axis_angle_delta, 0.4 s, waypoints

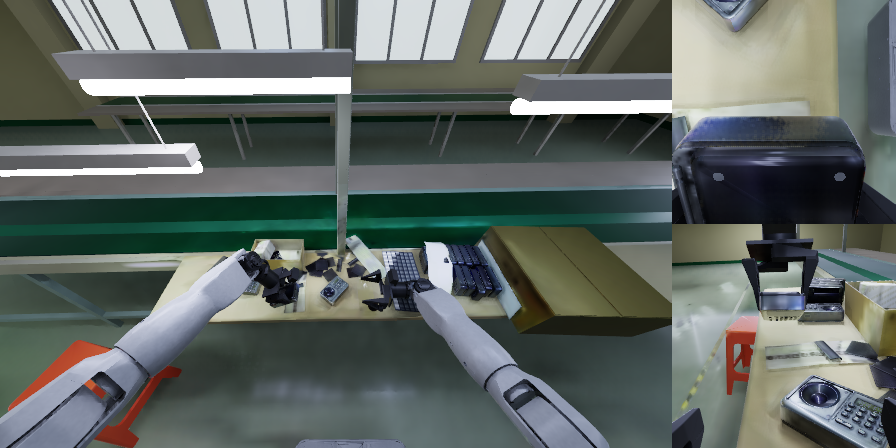R 559 -43 115, 1 100 1, 100 -1 -1, 89. L 558 239 95, -1 -47 -88, -100 0 1, 70. Base. Camera 157 62 834, 72 0 -69, 0 -100 0

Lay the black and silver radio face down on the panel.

right position: 0.0 0.0 0.0; rotation: 0.48 0.22 0.85 0.1; gripper: 9.0
left position: 0.1 5.2 -2.4; rotation: 1.00 -0.03 -0.03 21.6; gripper: 5.5
base: 0.0 0.0 0.0
